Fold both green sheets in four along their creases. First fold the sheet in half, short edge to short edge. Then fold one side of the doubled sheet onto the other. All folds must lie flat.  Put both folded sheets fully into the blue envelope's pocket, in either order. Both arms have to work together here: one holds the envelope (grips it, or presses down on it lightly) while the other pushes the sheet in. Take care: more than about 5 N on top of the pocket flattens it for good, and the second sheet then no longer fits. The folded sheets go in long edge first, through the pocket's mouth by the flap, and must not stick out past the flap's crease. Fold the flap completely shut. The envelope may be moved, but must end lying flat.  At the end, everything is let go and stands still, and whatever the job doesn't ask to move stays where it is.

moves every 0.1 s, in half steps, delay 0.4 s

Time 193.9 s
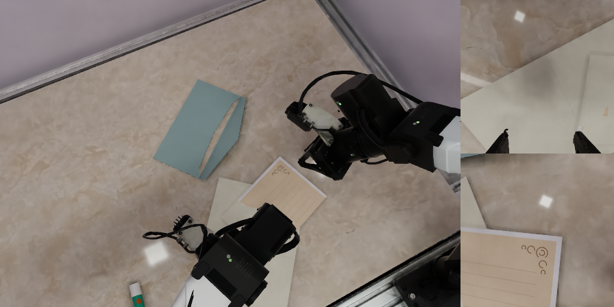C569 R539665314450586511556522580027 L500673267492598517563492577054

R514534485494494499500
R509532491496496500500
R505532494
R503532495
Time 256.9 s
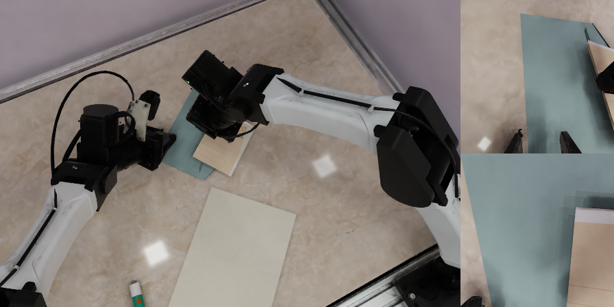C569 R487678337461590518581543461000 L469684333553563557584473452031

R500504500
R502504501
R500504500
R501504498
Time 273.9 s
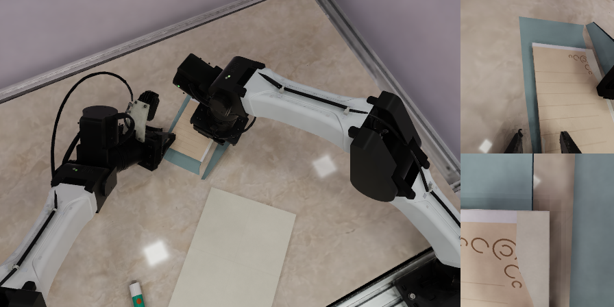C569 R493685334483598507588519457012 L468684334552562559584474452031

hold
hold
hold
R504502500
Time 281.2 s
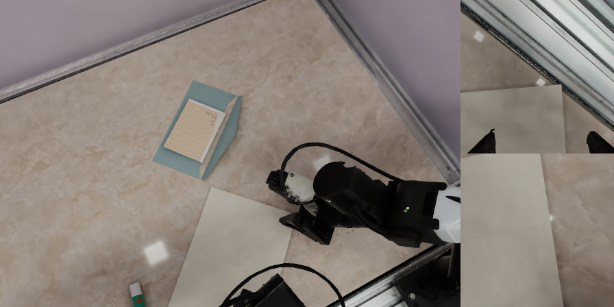C569 R529673290442580516542513590042 L511673236518598500459507409076

hold
hold
hold
R502510501 L497510496
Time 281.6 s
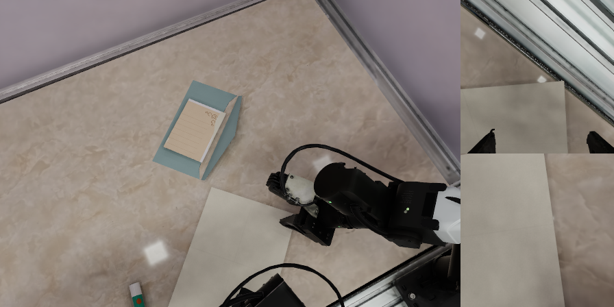C569 R529673289441579515540513591042 L511674237517599501459508409076

R501520503 L496522496
R501530503 L496532496
R497536505 L499534497
R496538507 L502534501
R494532508 L504534502
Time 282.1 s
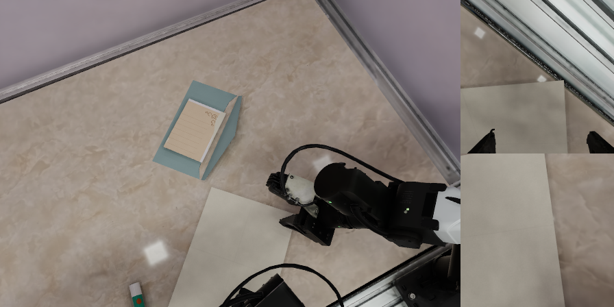C569 R529674289441579515540512591042 L510674237516599501459508409076

R494520508501504503500 L505526503
R492512507 L508520506
R493510505 L508516506
R496514504 L508516506
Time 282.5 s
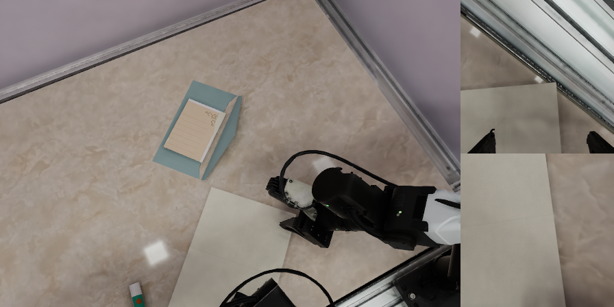C569 R530679289442580515540513591042 L508679235515599500459506409076

R500518504 L505520503
R500518504 L504522502
R500516504 L502526501
R500516504 L500528500
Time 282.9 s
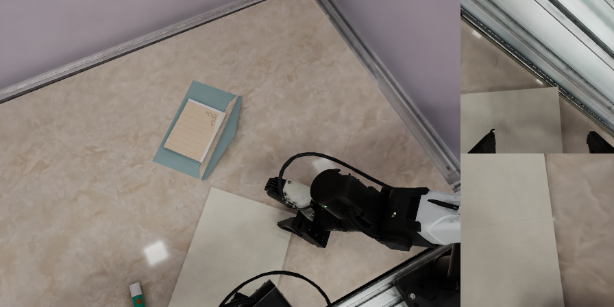C569 R529681289441579515540513591042 L509681236517599501459508409076

R500516504 L502528501
R500516504 L502526501
R500516504 L504524502
R501514503 L502522501
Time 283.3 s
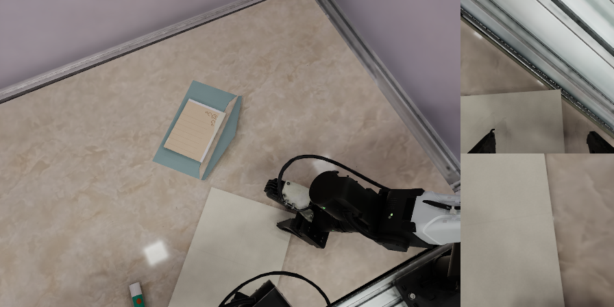C569 R529683289441579515540513591042 L509682236517598502459509409076

R504514502 L502518501
R506512501 L502516501
R508514502498504495500 L502514501
R509514500498504495500 L500514500
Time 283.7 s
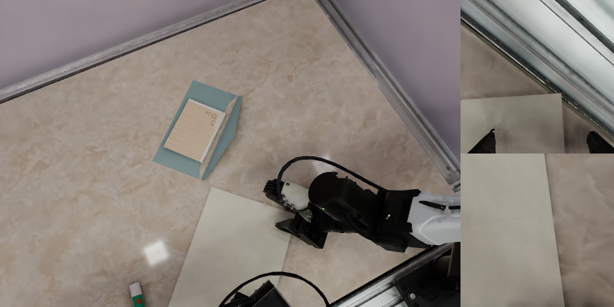C569 R528684290440578515540513591042 L509684236517598502459509409076

R508514502498504495500 L500514500
R509514500498502495500 L500508500
R510512498498502495500 L500506500
R511512496496502494500 L500506500
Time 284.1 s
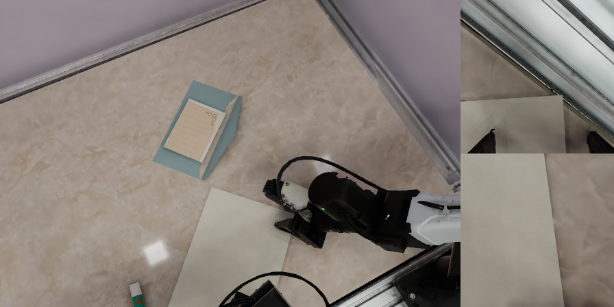C569 R528684290439578516539513591042 L509685236517598502459509409076

R513512497496502494500 L500506500
R513512497496502494500 L500506500
R510514489496502494500 L500504500501502498500
R506514483496502494500 L501502498503502499500
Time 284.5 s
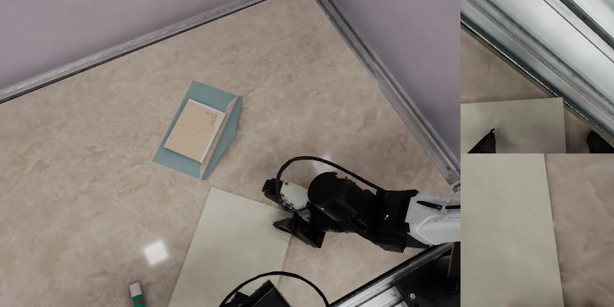C569 R527684290438577516539513591042 L509686236517599501459508409076

R504514475499502493500 L499502497505502498500
R502514470499500493500 L499500497506500496500
R500516464496500494500 L498502499506500496500
R500516460494498495500 L499502502
R501516458494498495500 L498502504
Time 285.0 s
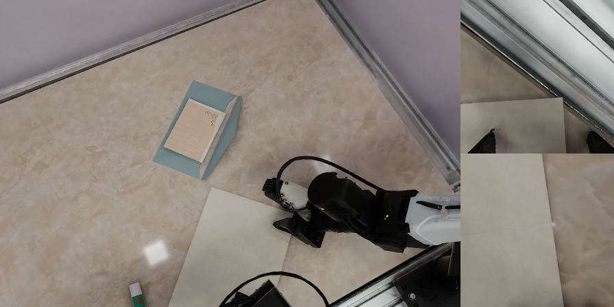C569 R527684290438577517541513590042 L509686236517599501459508409076

R500516455492496494500 L498502504
R501518453492496494500 L500502504
R503518454492496494500 L500502504
R502518452492496494500 L499502506
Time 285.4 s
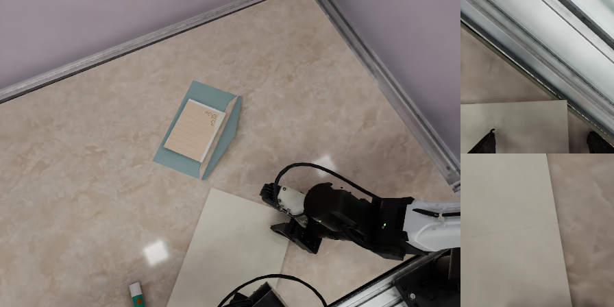C569 R526684288439577520543510590042 L509685236519598503459511409076

R504520453491494491500 L501502507
R506518454490492493500 L503504513
R506518454487490494500 L507504517
R506518454486488493500 L509504522
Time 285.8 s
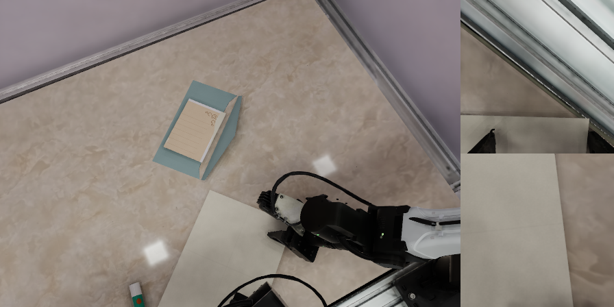C569 R524684285439576522544510589042 L509685236519598503459511409076

R506518454484486492500 L511504528
R506518454484486492500 L510504530
R506518454484486492500 L512504535
R506518454484486492500 L513504540
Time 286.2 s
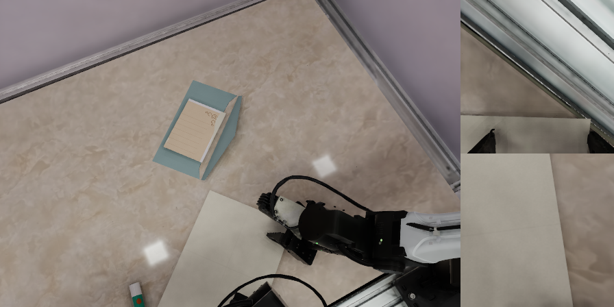C569 R524684285440576526547507588042 L509685236519598503459510410076

R506518454484486492500 L513504540506498496500
R506518454484486492500 L514502539508498497500
R506518454484484492500 L514502539509498496500
R506518454484484492500 L514502539512498495500
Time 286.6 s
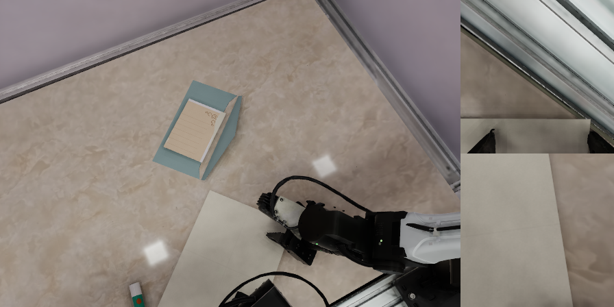C569 R524684285440575526547507588042 L509686236517599500458508410076

R506518454484484492500 L514502539512498495500
R506518454484484492500 L514502539512498495500
R506518454484484492500 L514502539512498495500
R506518454484484492500 L514502539512498495500
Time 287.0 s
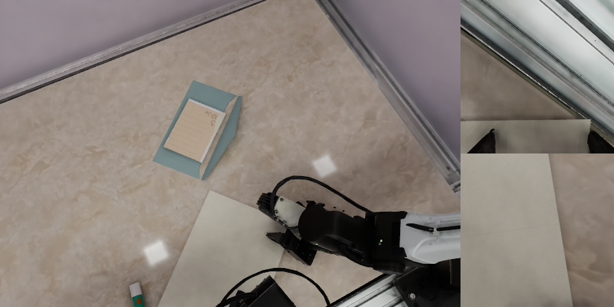C569 R524684285440575526547507588042 L509686236516599498457505410076

R506518454484484492500 L514502539512498495500
R506518454484484492500 L517496542512500495500
R506518454484484492500 L518490545513500493500
R506518454484484492500 L519484547514502494500
R506518454484484492500 L520478548515502492500
R506518454484484492500 L520470550515502492500
R506518454484484492500 L519464552515500492500
R506518454484484492500 L520456553516498490500
R506518454484484492500 L521448556516498490500
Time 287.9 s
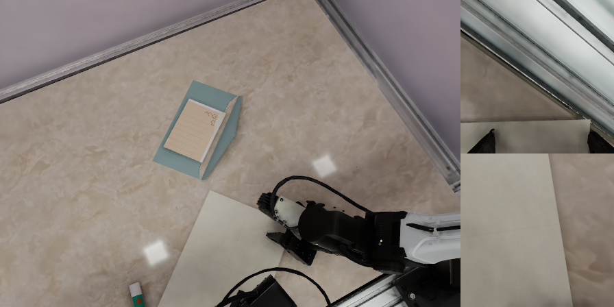C569 R524684285440575526547507588042 L509686236516599497456505410076

R506518454484484492500 L523438556517496488500
R506518454484484492500 L523426556519496489500
R506518454484484492500 L524420559520496488500
R506518454484484492500 L524412559521496486500
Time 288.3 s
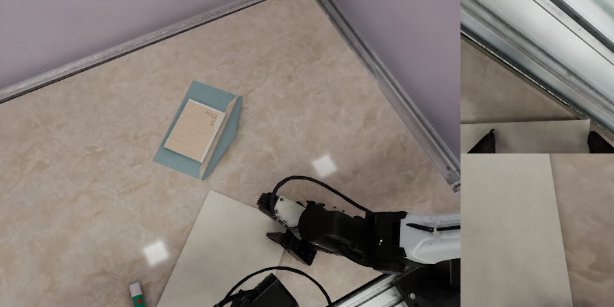C569 R524684285440575526547507588042 L509685236515599496454503411076

R507518459484484492500 L525398566522496484500
R507516463484484492500 L527386572523496485500
R510516467484484492500 L529380580524496483500
R511516470484484492500 L532386583524496483500
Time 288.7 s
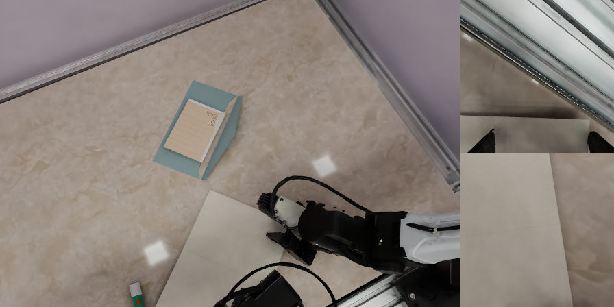C569 R524684285440575526547507588042 L509681236513599495454502411077

R511516470484484492500 L527406581524496483500
R512516468484484492500 L521430573522496488500
R511514470486484493500 L512456560517498493500
R513516471486484493500 L508472551513498497500
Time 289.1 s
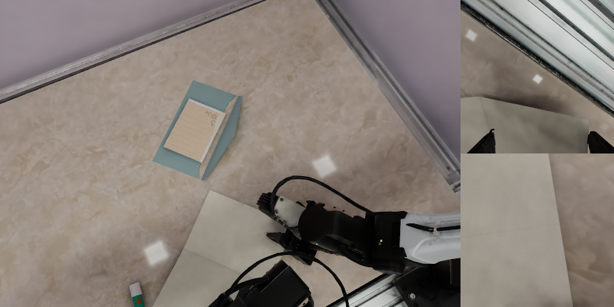C569 R524684285440575526547507588042 L511670240514599496454503411077

R513516471486484493500 L505480543509498500500
R512514472486486493500 L503480542507498499500
R513516473487486491500 L502480541507498499500
R513516473488486492500 L500484536507498499500
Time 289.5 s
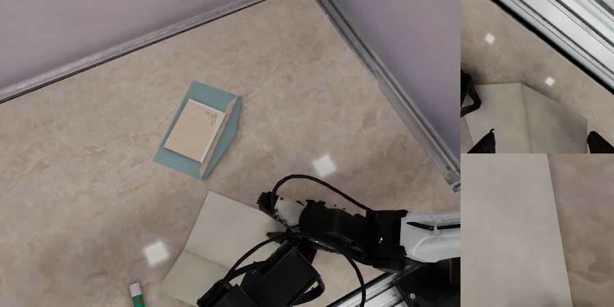C569 R524684285439576525546508588042 L515660247521598504455513411077

R515514479488486492500 L498482526505498498500
R518514482488488492500 L499478515
R516514481488488492500 L499476511
R516514481491490491500 L497478510
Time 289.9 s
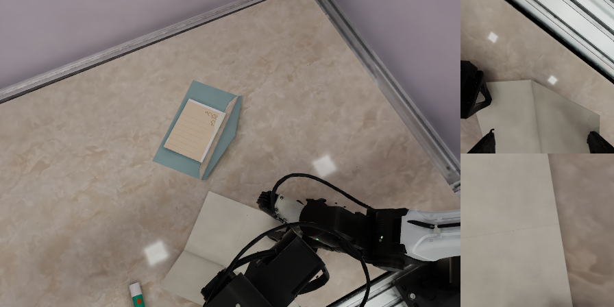C569 R524684285439576524546509588042 L516659251520598506455514412077

R516516481494490490500 L496482507
R518516482494490490500 L495484506
R518516482494490490500 L495484506
R518516482494490490500 L495486506
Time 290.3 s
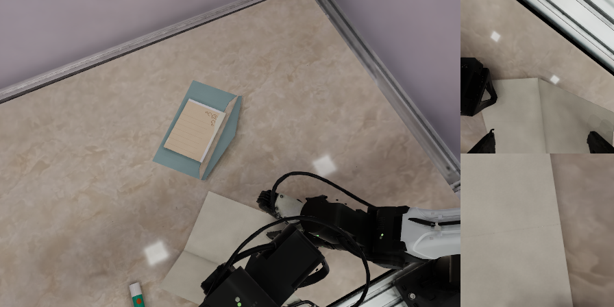C569 R524684285438576521544511589042 L516658253521598507456516412077

R518516482494492490500 L496490504
R518516482492492489500 L496494503
R516514481492492489500
R518516482492492489500
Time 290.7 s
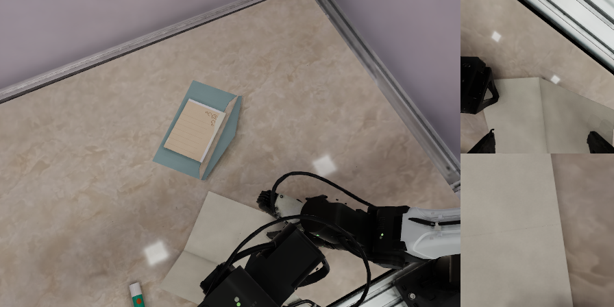C569 R524684285438576521544511589042 L516657253521597507456516412077

R516514481492492489500
R515514483493492492500
R516514481493492492500
R519514485490492493500 L499498488
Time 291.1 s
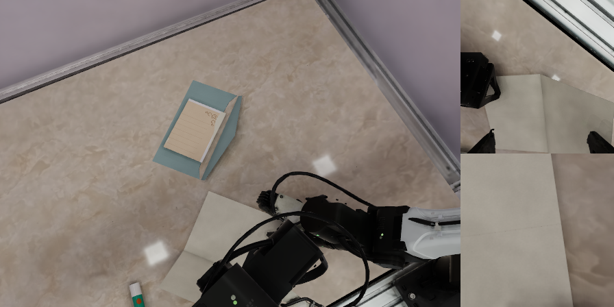C569 R524684285438576521544511589042 L515656254521598508456516412077

R520514488487492494500 L494496477503500499500
R519514489485492495495 L490496466
R520512492485492495495 L488490458
R521512493485492495492 L496472460508500493500
R521512493487490495495 L502464461512500490500
R521512493487492495493 L505478460513498488500
R521512493487492495500 L504496462513498488500
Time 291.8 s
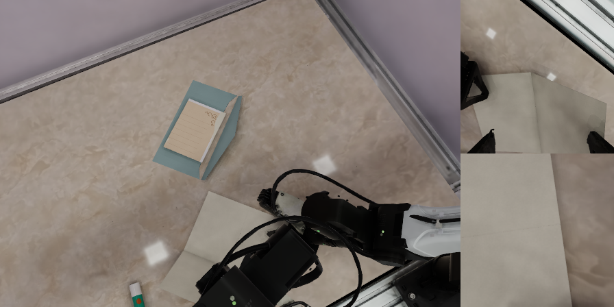C569 R524684285437576518544514589040 L512659251517598505456512411077

R521512493489492495493 L504510466513498488500
R521510493488492496500 L506514470515498488500
R520510492492492494500 L509510473516498486500
R519510489494492495500 L511508474517498484500
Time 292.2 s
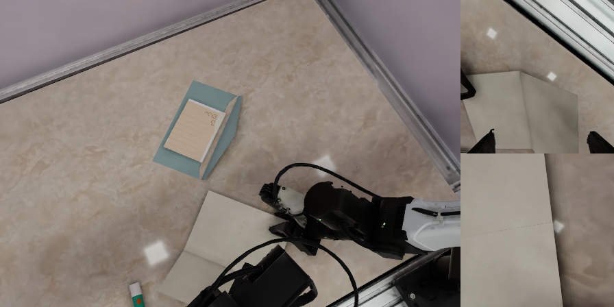C569 R525684286436575514543520588031 L510658245518598507455515412077

R517510488496494494500 L513512482518498482500
R517510488497494492500 L513520487519498480500
R517510488497494492500 L516528490519498480500
R517510488497494492500 L517530493519498480500
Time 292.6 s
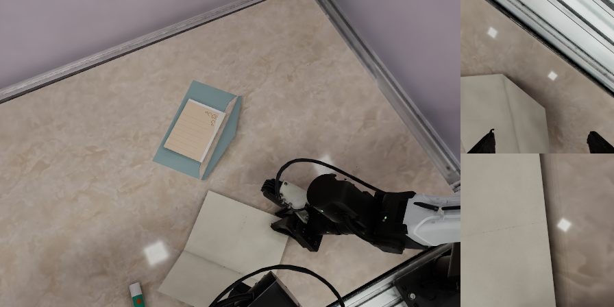C569 R525684287435575510542524588025 L508663240519598509455517412077

R517510488496494494500 L530510524527500473500
R514508489496496494500 L541490556533502465500
R514510489496498494500 L545450572536504460488
R511508492498498495500 L543418575537506458488
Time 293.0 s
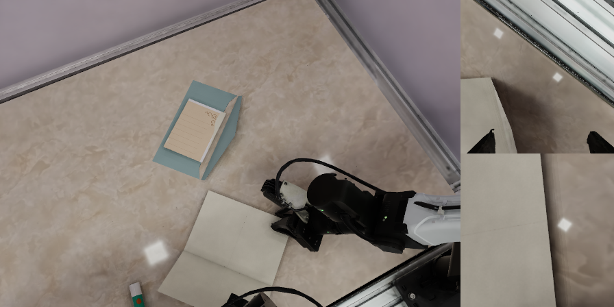C569 R525684287435575510541524588025 L506669237522597514456522413077

R508508493 L532412561532506463492
R508508493 L533414559523510463484
R508508493 L538424562516516463484
R508506493 L542440577507518463490
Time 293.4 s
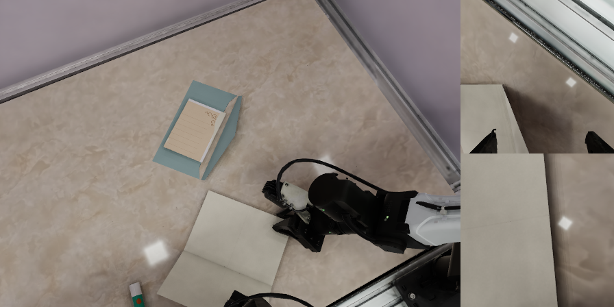C569 R526684286435576509540524588025 L509671242531592523458535416070

R508508493 L550444592505518464500
R506506492 L548466569501516471500
R506506492 L547488557497520474500
R506506492 L545496549493522474500
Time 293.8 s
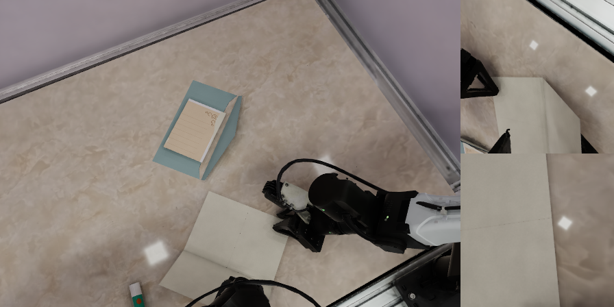C569 R526684286435576509540524588025 L511662251543585530461548421051

R505506494 L550498565495518475500
R505506494 L545504579496514480500
R511480510 L536506554498512486500
R514454525 L530506529496510489500
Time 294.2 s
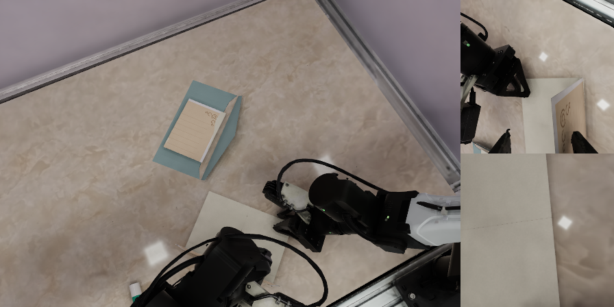C569 R526684286435576509540524588025 L515659264553580528463552423050

R514452525 L519502503497508492500
R517436538501500503487 L519496503497508492500
R513420545505498512487 L519498507499506493500
R506412550509496518491 L517500511499504493500
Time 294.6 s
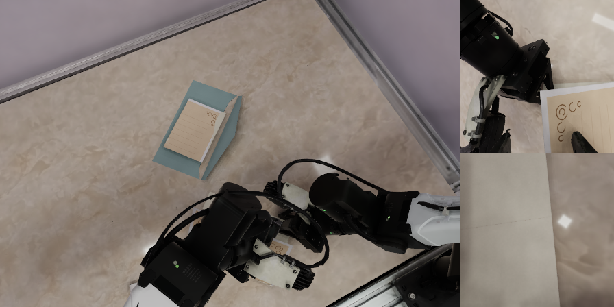C569 R528684286437577508540524588025 L520661276559576525464553424050

R511408541512494524500 L516508513498504495500
R519416525514492525500 L514512516498504495500
R535422515512492524500 L516512522498504495500
R521438511513492522500 L513508513499504493500
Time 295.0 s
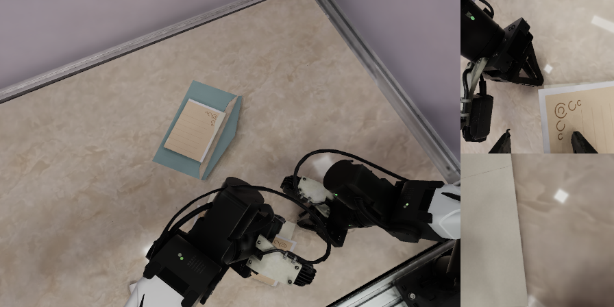C569 R539683288446584504546525586013 L522661277560576524463553424050

R532454503510492516500 L513514513498504495500
R538460497509490513500 L515516514499504493500
R554458496511494514500 L519522521499504493500
R533454501514492516500 L516518517499504493500
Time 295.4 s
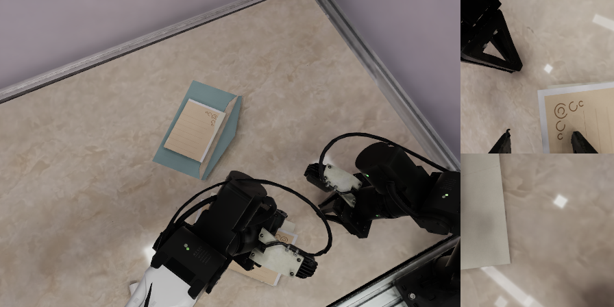C569 R548675290443582506545526585013 L523664280560576524462553424050

R521460499512490515500 L518528522499502493500
R508468502512488513500 L519530525502504492500
R507470508510492512500 L522532527503504490500
R495466515515494514500 L521534522503504490500
